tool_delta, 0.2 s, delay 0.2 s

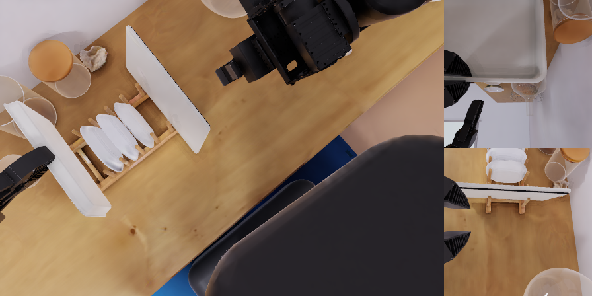R 17 646 230, -36 93 11, 76 22 61, 27. L -275 628 80, 64 35 68, 29 -94 20, 3. Camera 887, 0 99 15, 100 0 0

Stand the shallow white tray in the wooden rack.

R500500500500500500501 L507502506496501497497
